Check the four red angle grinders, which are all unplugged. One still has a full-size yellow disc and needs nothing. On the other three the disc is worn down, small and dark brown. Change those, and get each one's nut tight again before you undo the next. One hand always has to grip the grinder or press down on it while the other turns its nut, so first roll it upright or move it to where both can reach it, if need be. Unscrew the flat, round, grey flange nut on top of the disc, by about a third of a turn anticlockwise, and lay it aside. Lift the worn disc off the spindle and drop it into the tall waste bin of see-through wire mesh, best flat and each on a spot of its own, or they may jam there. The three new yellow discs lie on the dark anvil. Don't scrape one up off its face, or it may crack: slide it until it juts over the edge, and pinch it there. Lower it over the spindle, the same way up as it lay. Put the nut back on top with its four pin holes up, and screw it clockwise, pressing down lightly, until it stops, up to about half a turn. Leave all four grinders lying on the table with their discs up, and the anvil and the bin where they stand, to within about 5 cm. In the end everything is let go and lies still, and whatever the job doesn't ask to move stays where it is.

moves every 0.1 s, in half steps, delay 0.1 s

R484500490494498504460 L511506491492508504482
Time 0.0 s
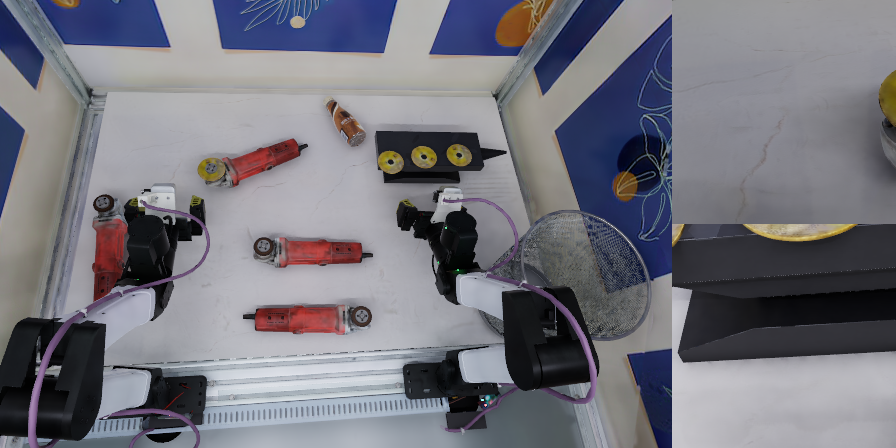C566 R574713357492543590599510505095 L431704349489534593599509509096

R470498483490496509460 L523514483487516506482
R439494457478496520464 L550524460474538514490
R410480437471494530485 L574524439466556520500
R397474413460496537492 L599522416461576522500
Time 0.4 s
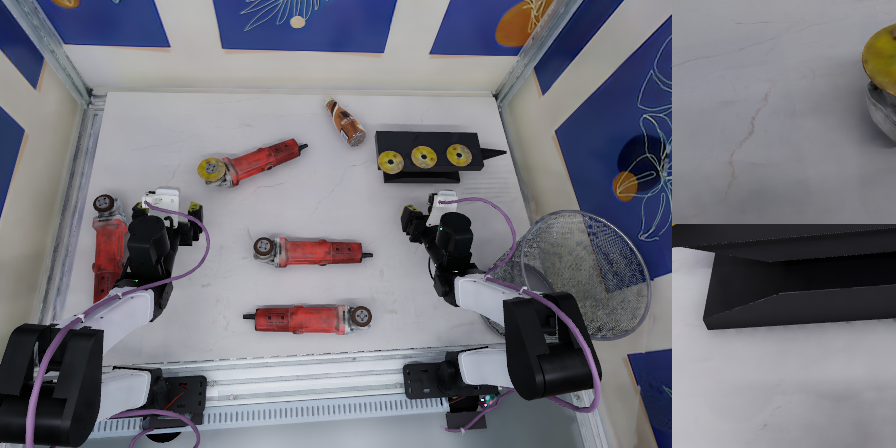C566 R566714351484550585598516508042 L435706345496543590599514497078

R404478399449502537500 L614528398456588523500
R417482384439508536500 L617526382456596523500
R426486371434512532500 L621518372459602520500
R439486358428514524500 L617502365465606515500
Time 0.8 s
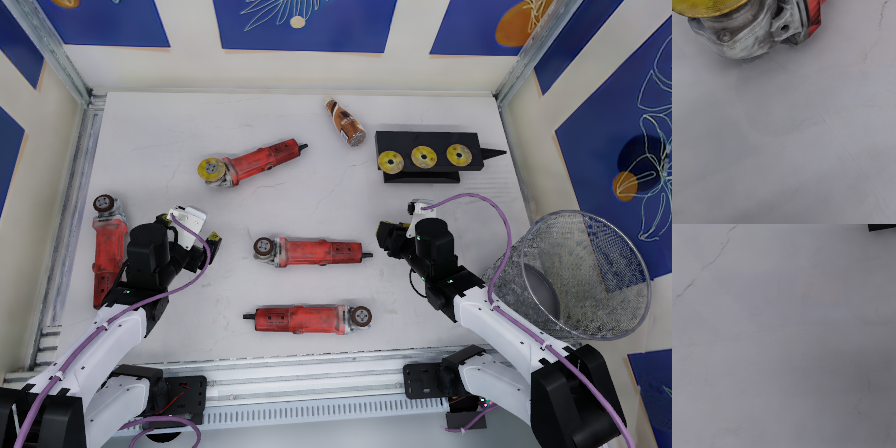C566 R550709337471561573594534509041 L448709333522558578590520460078

R449484349426514517500 L614496360468608512500
R464476341428512507500 L606500348468610512500
R474470336428510500500 L598506339469612510500
R488466335431506491500 L582512338467608510500
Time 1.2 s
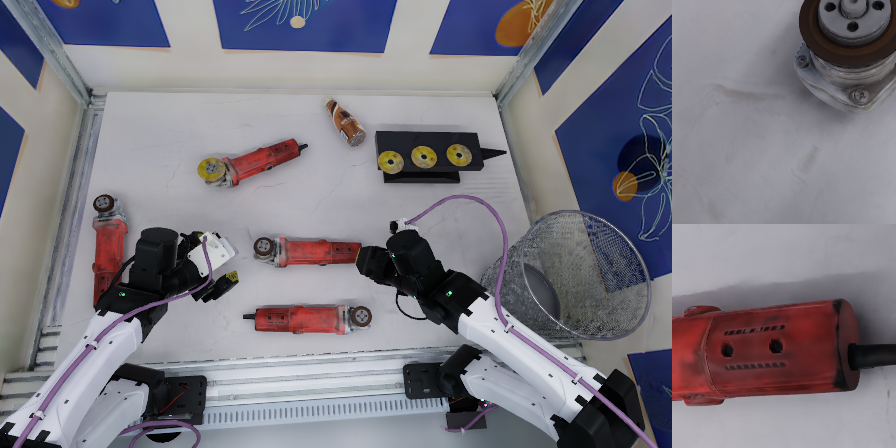C566 R536704313462580546590544496041 L466710312552573545551515415078

R495462337434502483500 L568516340468604508500
R507468365445502481500 L548516368471584505500
R516478393456502480500 L530512394473566503500
R524494432470506483500 L517500432484540499500
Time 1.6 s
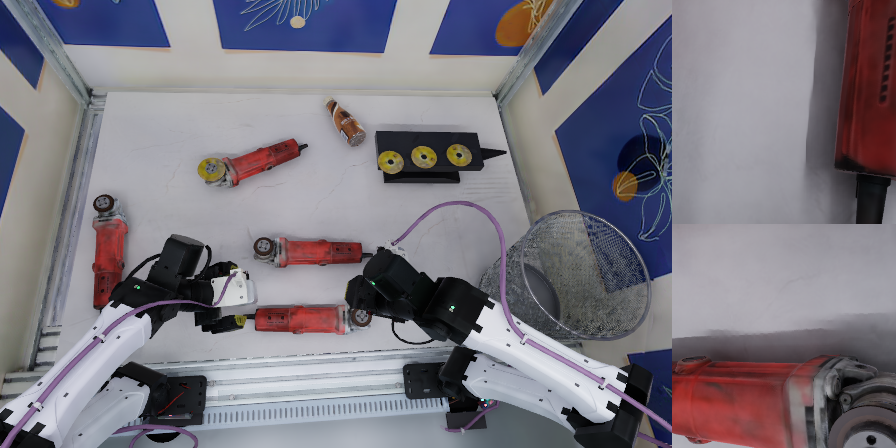C566 R532698295464590526591540491041 L473714295559580513513506401078

R523500459479506486500 L513488458489524496500
R517496476488506492500 L509484474494514494500
R511492487491504495500 L509482480494510494500
R506488489494502498500 L510482482494508494500
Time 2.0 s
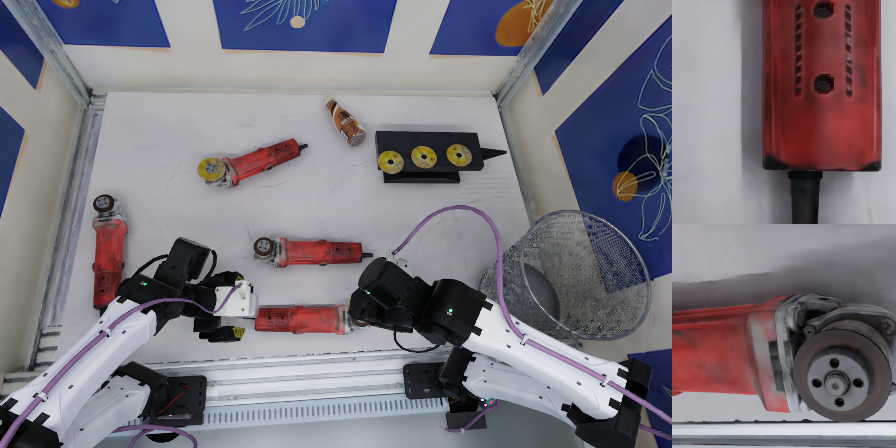C566 R534699289470594519593533486041 L474715291558581504503503400078

R503488491 L510482484494508494500
R503490492 L509486486494506494500
R502496494 L504492489495504496500
R501500496 L501498492
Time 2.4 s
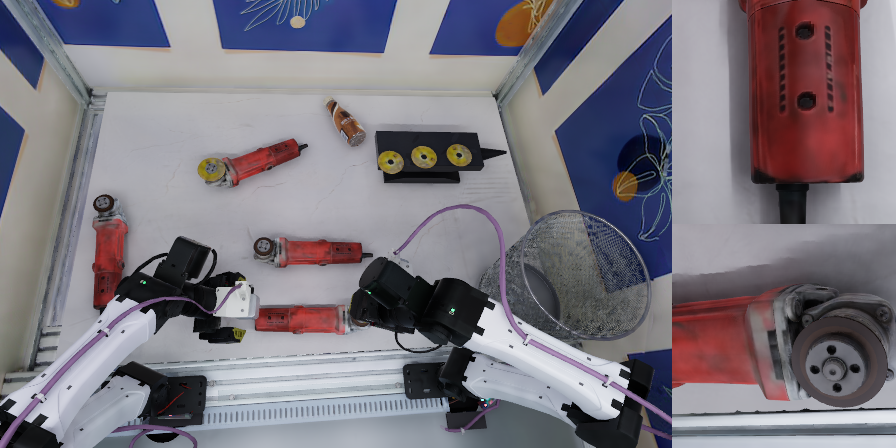C566 R535697288470594517593533484041 L475713289561580501500501400078

R501500498
hold
hold
hold
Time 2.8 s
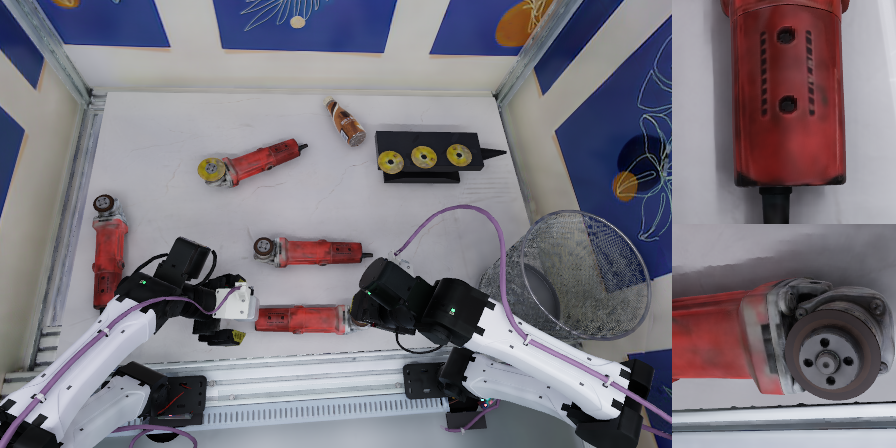C566 R535697288471594517593532484041 L475713288561579499499499400078

hold
R497508501498500495500 L506508513506498500500
R497518501494500492500 L513514524511498500500
R496542501490500480500 L524534521511496500500
R497560501485500471500 L532554517508494501500
R497570501481500468500 L532568511506492502500
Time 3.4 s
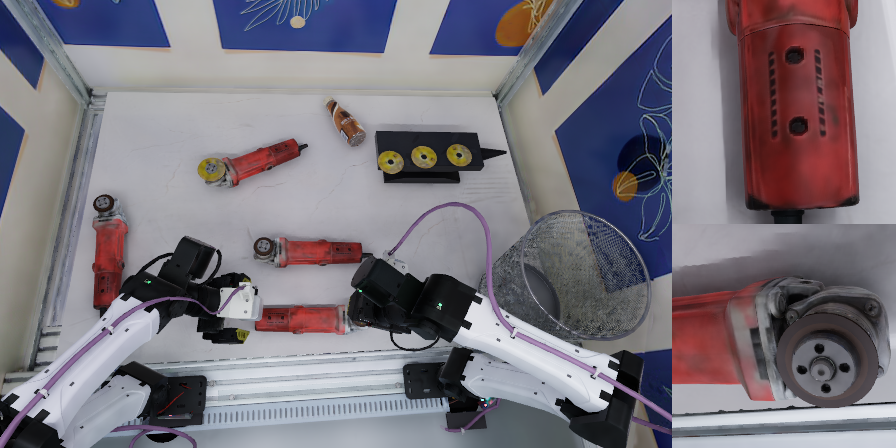C566 R534703288479597511596522483041 L479715289562578499496502400078

R499570502481500468500 L530570512504488501500
R499556502488500475500 L529558521506486500500
R499544504490500480500 L528548522509486499500
R499532504494500487500 L524538521509488499500
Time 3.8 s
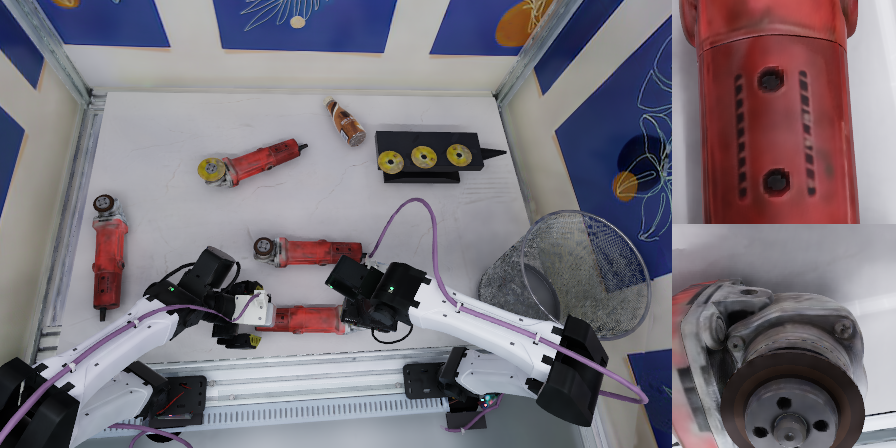C566 R534712287495600502598505482041 L483723288562579497496500400078

R499526504497500490500 L519534519509488499500
R501518503 L507532509501490503500
R501514503 L497532497496490505500
R501514503 L493528495496492505500
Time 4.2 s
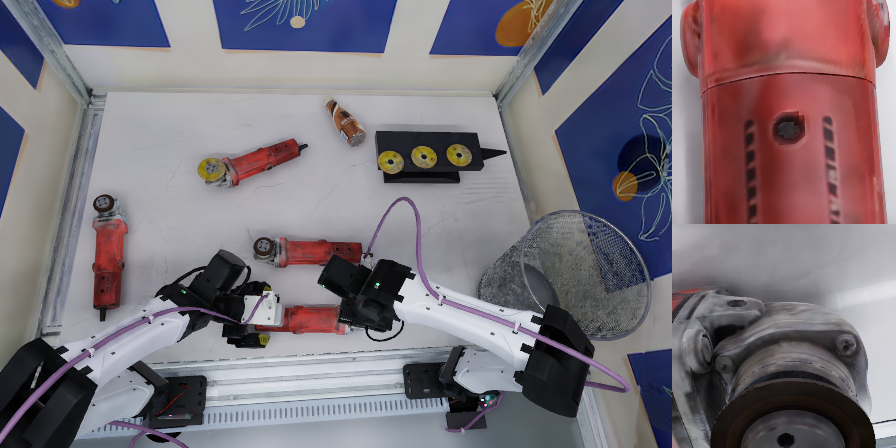C566 R534715287499600499598500482041 L487726288562578499497501400078

R501514503 L491522497499492504500
R501514503 L492520499501492504500
R501514503 L492520499501492504500
R501514503 L492518499501492504500
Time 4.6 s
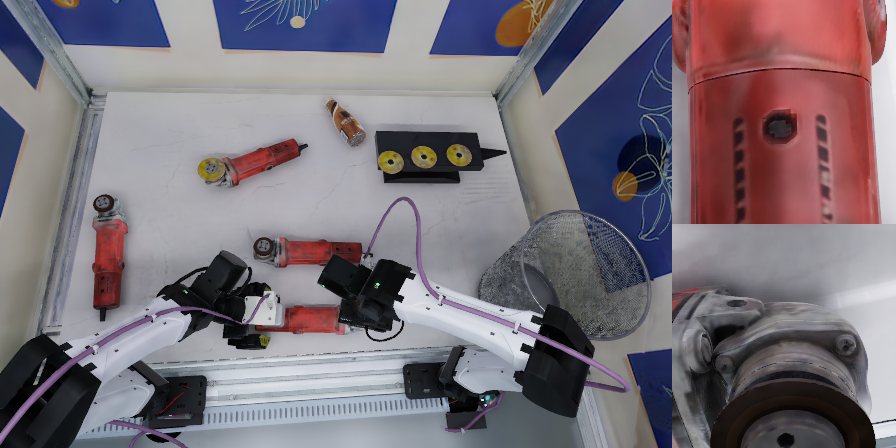C566 R534715287499600499598500482041 L487727288562579498497499400078

R501512503 L491520501501492504500
R504512501 L493516502501494503500
R504512501 L496508505
R504512501 L498504506
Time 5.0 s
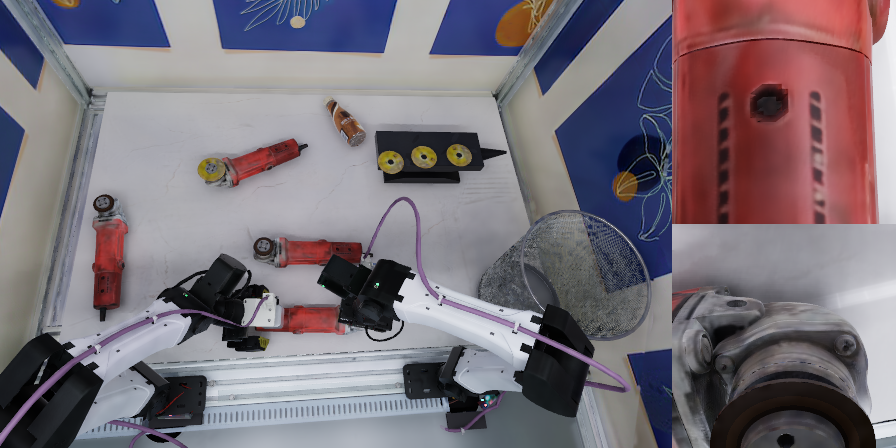C566 R534715287499600499598500482041 L486729287561579499500499400078

R504512501 L501500504
R504512501 L499502502
R504512501 L498502499
R504512501
